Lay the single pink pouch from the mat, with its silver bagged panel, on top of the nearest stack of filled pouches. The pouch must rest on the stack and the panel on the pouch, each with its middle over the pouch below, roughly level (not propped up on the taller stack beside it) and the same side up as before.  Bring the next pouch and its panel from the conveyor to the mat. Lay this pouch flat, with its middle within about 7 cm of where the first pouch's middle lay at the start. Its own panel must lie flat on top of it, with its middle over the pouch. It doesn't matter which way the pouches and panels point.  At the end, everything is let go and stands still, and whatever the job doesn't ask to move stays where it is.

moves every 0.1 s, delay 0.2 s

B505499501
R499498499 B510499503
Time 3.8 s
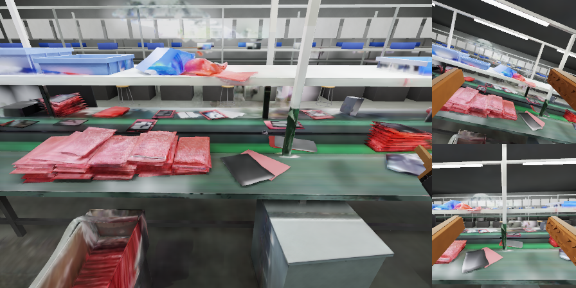C527 R610547341502468595600503499072e617647257 L377495285500472596595471492072e314554236 E500527

R499498499 B515498505
B518498506
B519497506
R499498500 B520497507
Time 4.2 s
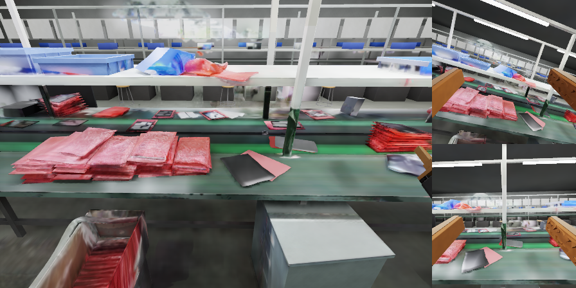C527 R611548338503468595600503498072e618647253 L378495284501471596595471491072e314554237 E500527

B520497507
B520497507
B520498507
B519498507
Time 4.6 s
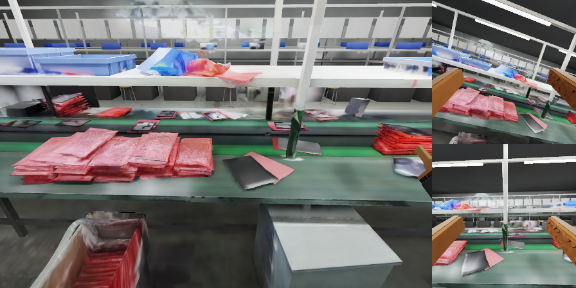C527 R612551339503468595600503498072e619651255 L379499286501471596595471491072e315558238 E500527

B519498506
B519497506
B519497506
B520497507
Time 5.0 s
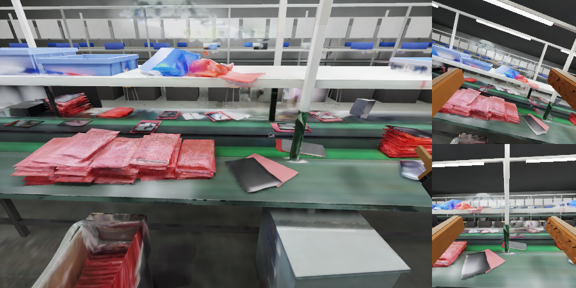C527 R607547339504468595600503497072e613647254 L373495288502472596595471490072e309554241 E500527

B520497507
B520497507
B520497507
B520497507
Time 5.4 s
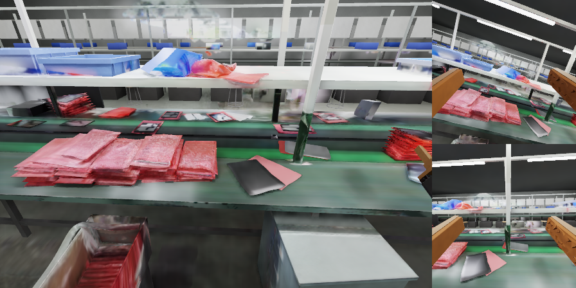C527 R609546340503468595600503497072e615646255 L375494287501472596595471490072e312553239 E500527

B519497507
B519497507
B519497506
B519498506
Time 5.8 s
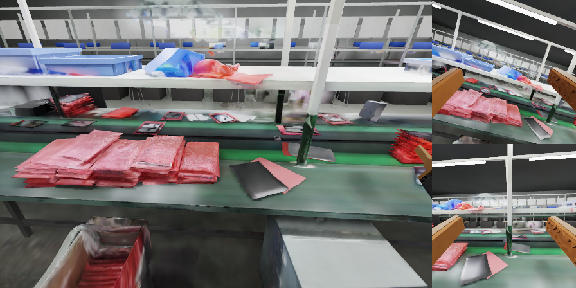C526 R604544342504468595600503497072e610644257 L370492291502472596595471490072e306551244 E500527

B520498507
B520498507
B520497507
B520497507
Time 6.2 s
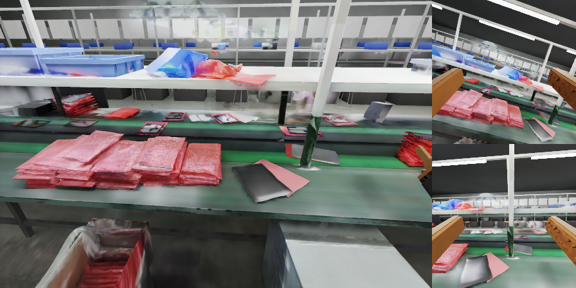C527 R609548342503468595600503498072e615648257 L376496288501472596595471491072e312555240 E500527

B519497506
B519497506
B519497506
B519497507
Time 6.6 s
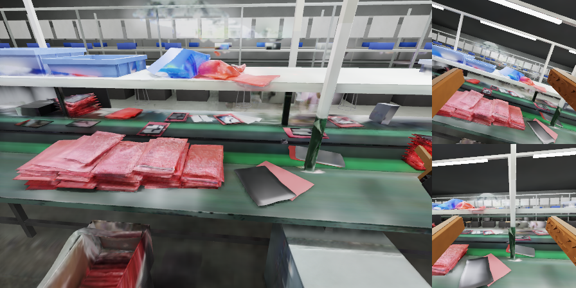C527 R608547336503468595600503497072e614647252 L375495284501472596595471490072e311554236 E500527

B520497507
B520497507
B520497507
B520497506
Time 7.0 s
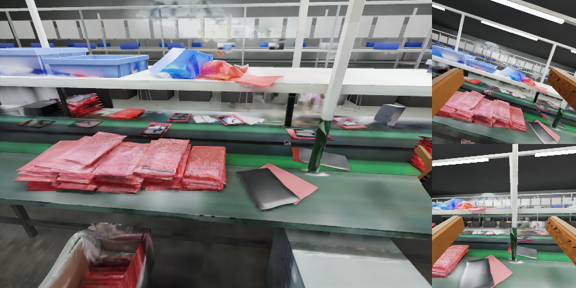C526 R610547340504468595600503497072e616647256 L376495289502472596595471490072e312554241 E500527

B519498507
B519498507
B519498507
B519497507
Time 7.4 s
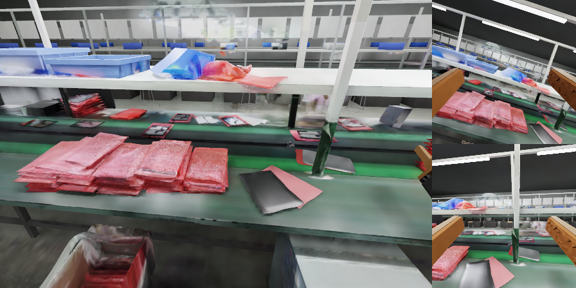C527 R610548341503468595600503498072e617647257 L377496287501472596595471491072e314554239 E500527

B520497506
B520498506
B520498507
B520498507
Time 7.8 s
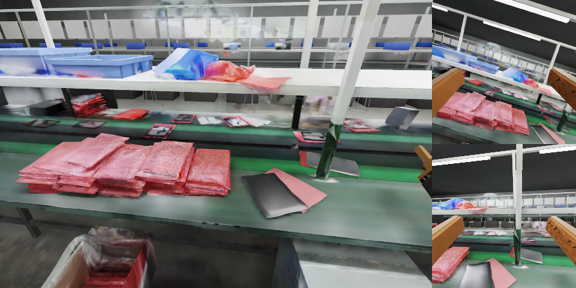C526 R608546340503468595600503497072e615645256 L375494287501472596595471490072e311552240 E500527

B519498507
B519498507
B519498506
B520498506
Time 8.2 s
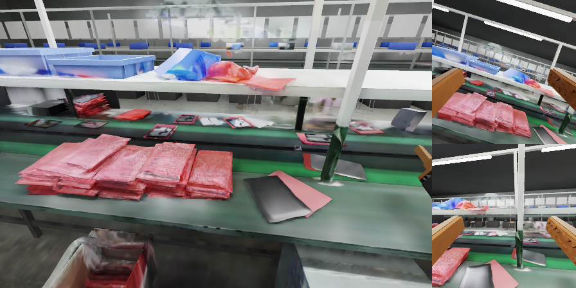C526 R608548342504468595600503497072e614647257 L374496291502472596595471490072e310554244 E500527

B520498506
B520498507
B520498507
B520499507
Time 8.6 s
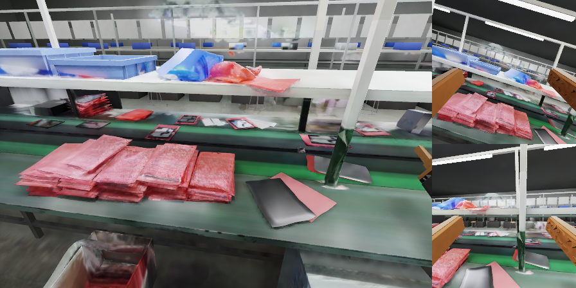C527 R609548340503468595600503498072e615647256 L375496287501472596595471490072e312554240 E500527

B520499507
B519499507
B519499507
B519499506
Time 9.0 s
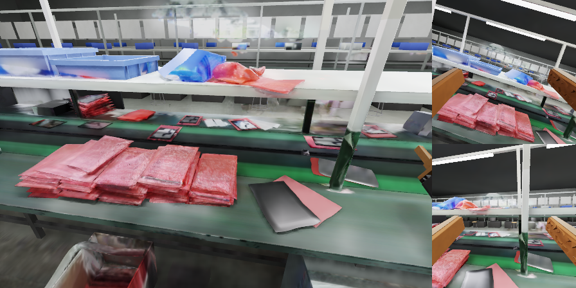C526 R607545340503468595600503498072e614644255 L374493286501472596595471491072e311551239 E500527

B520499506
B520498506
B520498507
B520498507
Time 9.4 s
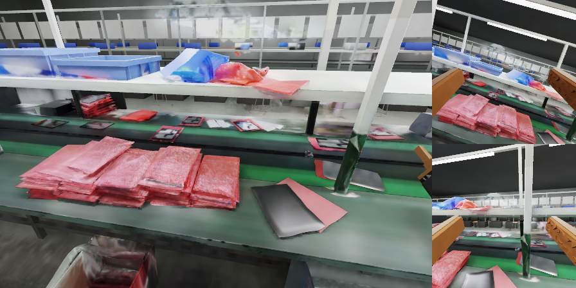C526 R609547340503468595600503498072e616647256 L376495286501472596595471491072e313554238 E500527

B520499507
B520499507
B520499507
B519499507
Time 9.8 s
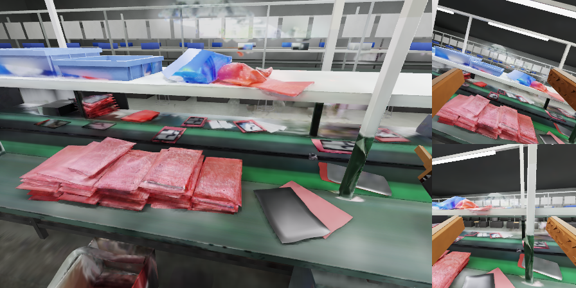C526 R614545342503468595600503498072e621645257 L381493288501472596595471491072e317552241 E500527

B519498506
B519498506
B520498506
B520499507
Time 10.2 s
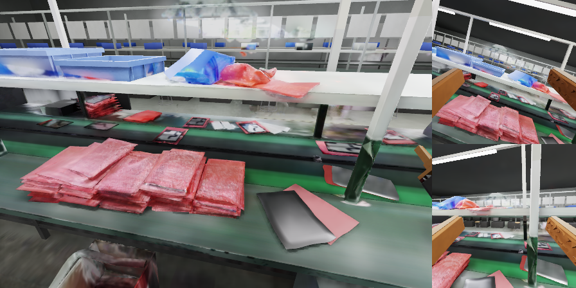C526 R609547339502468595600503498072e616646255 L376495284500472596595471491072e313553236 E500527

B520499507
B520499507
B520498507
B520498507
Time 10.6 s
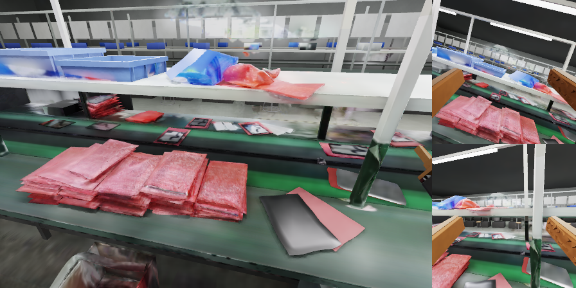C527 R610548340503468595600503498072e617647255 L377495286501472596595471491072e313554239 E500527

B520498507
B520499506
B519499506
B519499507
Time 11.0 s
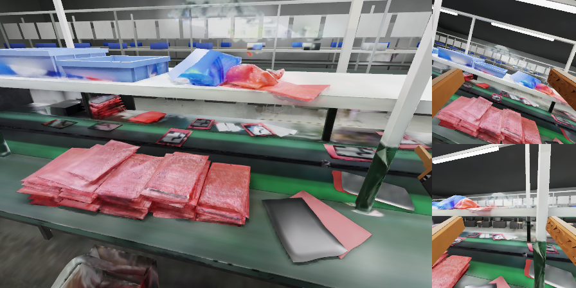C526 R609547340503468595600503498072e616647255 L376495286501472596595471491072e313554238 E500527

B519499507
B520498507
B520498507
B520498506
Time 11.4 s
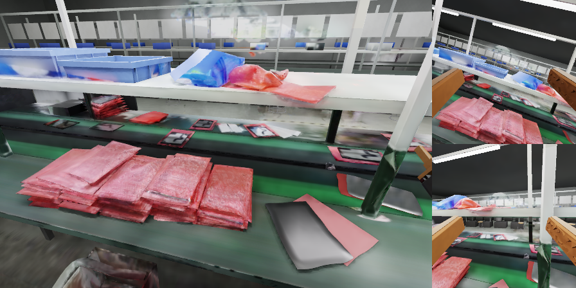C526 R608542339503468595600503497072e614642254 L375490287501472596595471490072e311549240 E500527

B520498506
B520499507
B520499507
B520499507
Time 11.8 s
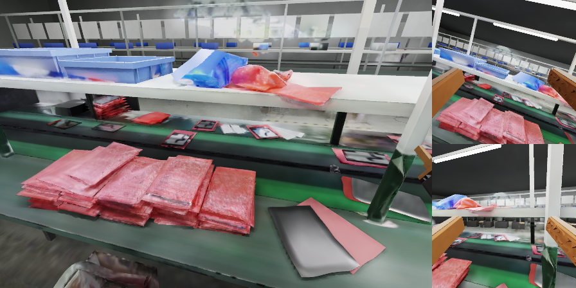C526 R608546340503468595600503498072e614646255 L374494287501472596595471490072e311553240 E500527

B519499507
B519498506
B519498506
B520498507
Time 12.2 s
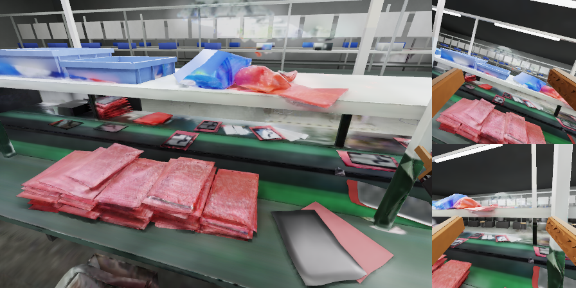C527 R611545342502468595600503499072e618645257 L378493286500472596595471491072e314552238 E500527

B520499507
B520499507
B520499507
B520498507
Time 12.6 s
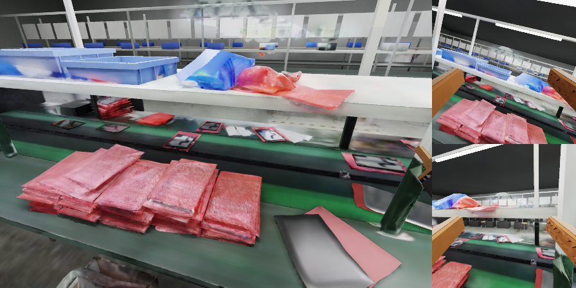C526 R610546340503468595600503498072e616646256 L376494287501472596595471491072e313553239 E500527

B520498506
B520498506
B520498507
B519499507
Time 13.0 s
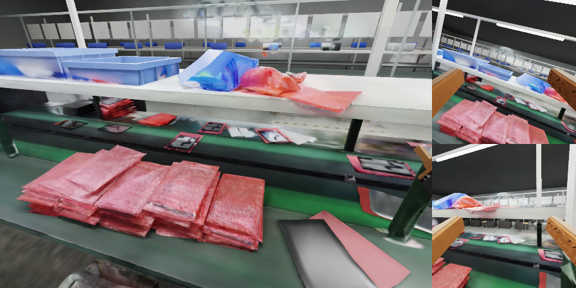C527 R607549341503468595600503498072e614649256 L374497287501472596595471491072e310555239 E500527

B519499507
B519499507
B520498506
B515499504
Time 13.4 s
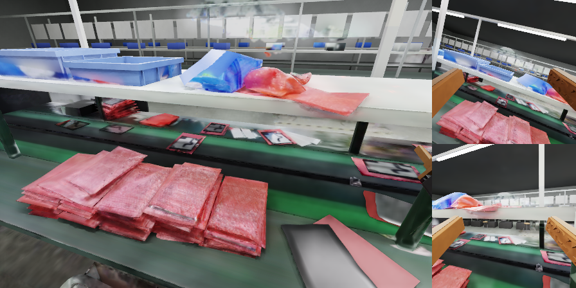C526 R609546340503468595600503498072e616646255 L376494287501472596595471490072e312553240 E500527

B510499503
B505500501
hold
hold
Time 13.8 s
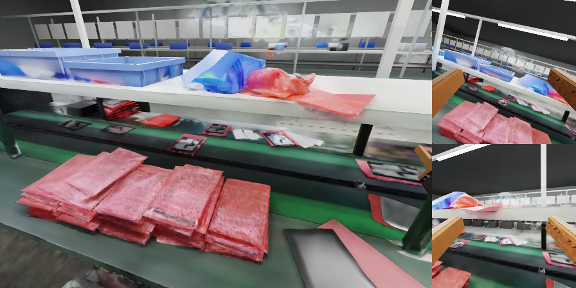C526 R608544341503468595600503498072e614644256 L374492287501472596595471491072e311551240 E498529

hold
E295617
E295617
E337575
E407521
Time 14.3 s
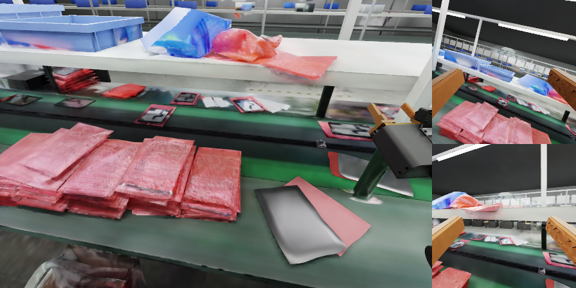C535 R592542355489468594599503512072e611642272 L369490267487472595596471505072e313549211 E483539

E474502
hold
hold
R498503501499500499500e503500500
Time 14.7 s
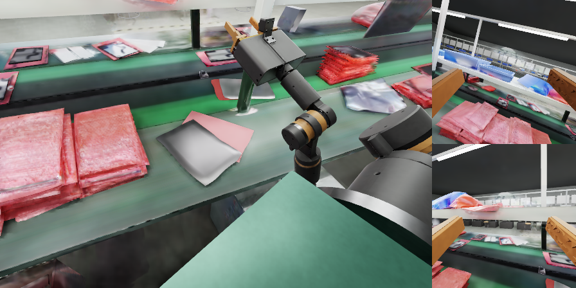C548 R515542381441468574577503563072e575641321 L372489189438472573579471555072e355548111 E459550

R491513502497499498500e510500501
R482527502494498496500e520500500
R475542503491497492500e529498501
R471555502489497490500e536496502
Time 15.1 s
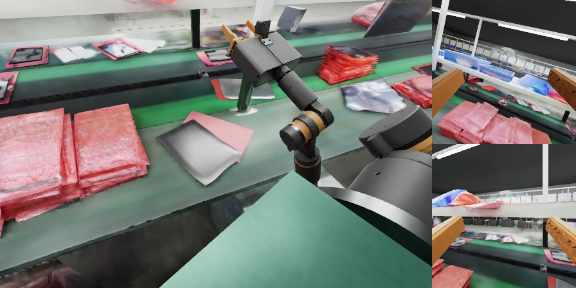C548 R511547382439473574576504564072e580641321 L372489189438472573579471555072e355548111 E459550

R472568500488498489500e542494501
R475581498487499488500e546491500
R482590495486500487500e547487501
R491596491486500486500e547484502
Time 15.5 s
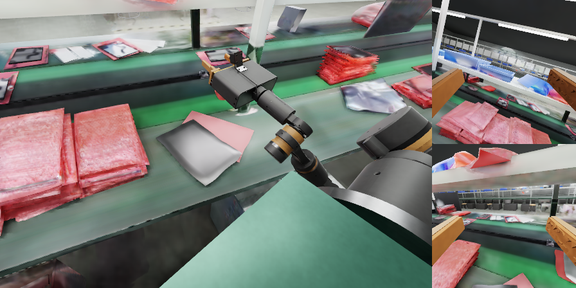C548 R499575382434496575575505566072e595638322 L372489189438472573579471555072e355548111 E459550

R500597488487501486500e545482501
R510595486488501486500e541480501
R517587484489501488500e538480501
R522576484491502489500e532481501
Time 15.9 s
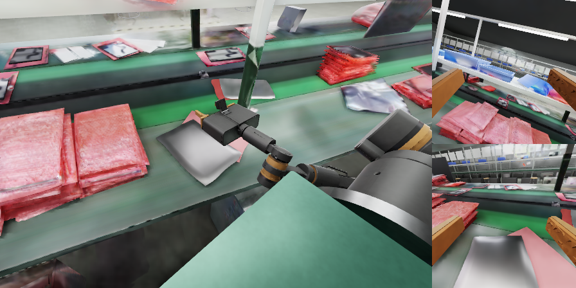C548 R498614378437524574577504564072e613631322 L372489189438472573579471555072e355548111 E459550

R523563486493502491500e525483502
R520546488495501493500e519486501
R513527493498500495500e511492500
R505510497e504497500
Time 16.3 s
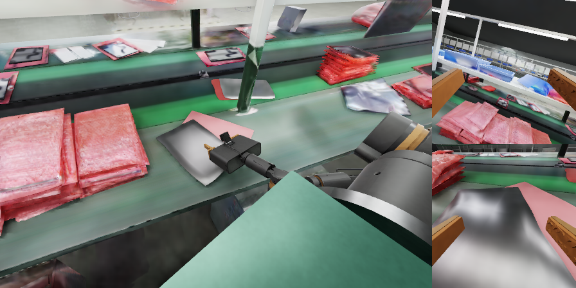C548 R507641372443539572579501562072e624625323 L372489189438472573579471555072e355548111 E459550

R501502499
hold
hold
hold
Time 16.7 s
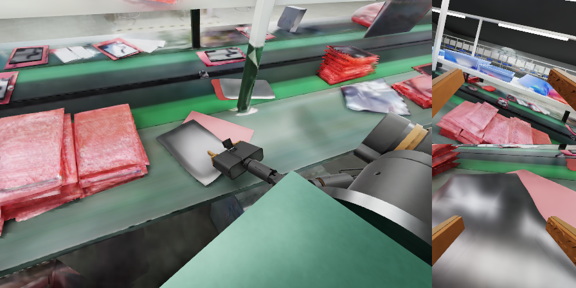C548 R508643371444541572579500562072e626623323 L372489189438472573579471555072e355548111 E459550

R500501500
R500502500
R500502500
R500503500
R500503500
R500503500
R500502500
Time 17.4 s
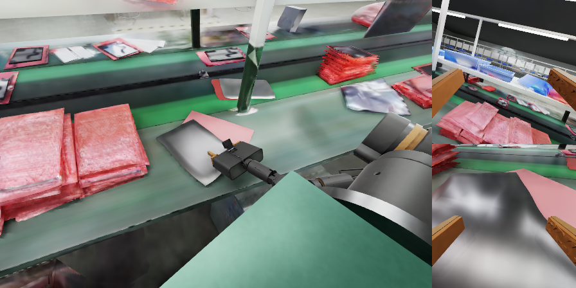C548 R508644371444541572579500561072e626623323 L372489189438472573579471555072e355548111 E459550

R500502500
R500502500
R500503500
R500503500
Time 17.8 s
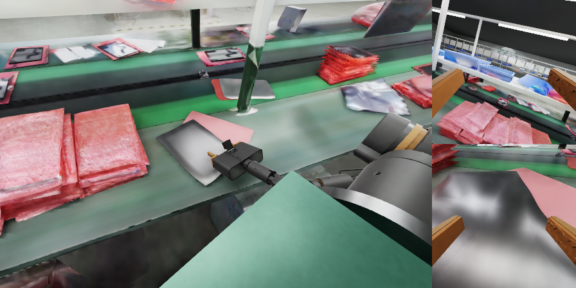C548 R509645372444541572579500561072e626623323 L372489189438472573579471555072e355548111 E459550

R501503500
R501502500
R500503500
R500503500
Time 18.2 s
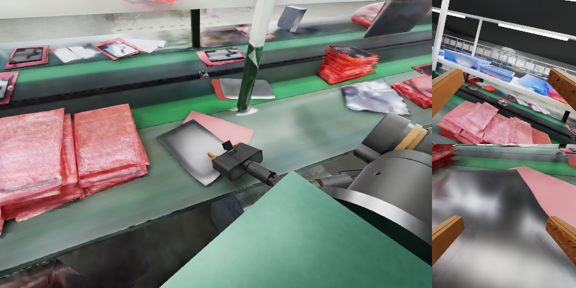C548 R509646371444541572579500561072e626623322 L372489189438472573579471555072e355548111 E459550

R500503500
R500502500
R500502500
R500503500
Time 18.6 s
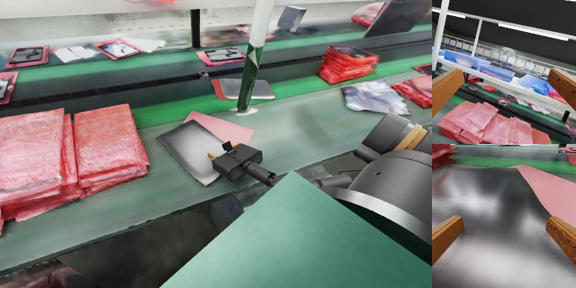C548 R509647371444541572579499561072e627623322 L372489189438472573579471555072e355548111 E459550

R500502500
R500502500
R500502500
R500503500
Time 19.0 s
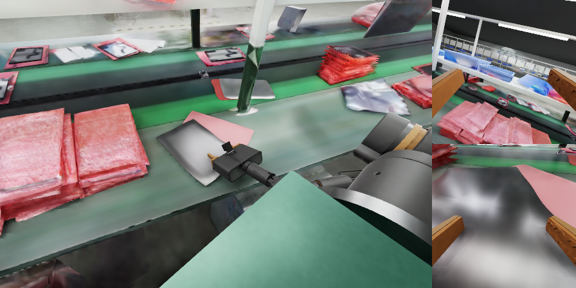C548 R508648372444540572579499561072e627623322 L372489189438472573579471555072e355548111 E459550

R500500500
R500500500
R500500500
hold
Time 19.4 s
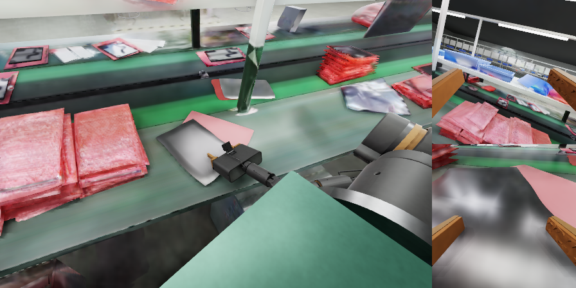C548 R508648372444540572579500561072e626623322 L372489189438472573579471555072e355548111 E459550

R500501500
R500502500
hold
hold
R500501505500499500500
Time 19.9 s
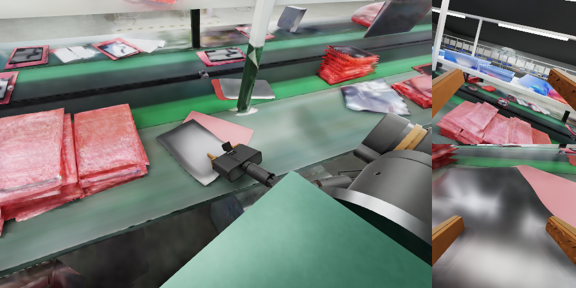C548 R508648372444540572579500561072e627623323 L372489189438472573579471555072e355548111 E459550

R499501510500497500500
R499500512500497500500
R499500512500497500500
R499501512
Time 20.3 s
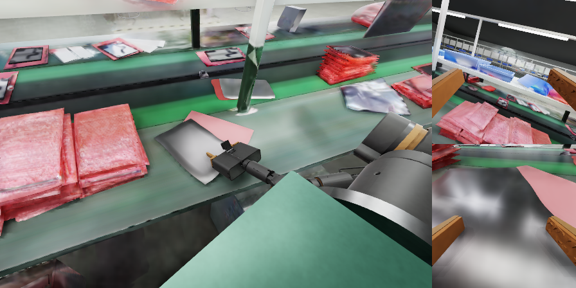C548 R507648374441540570576500565072e627621325 L372489189438472573579471555072e355548111 E459550

R499500513500498500500
R499500512500497500500
R500501512500497500500
R499500512500497500500
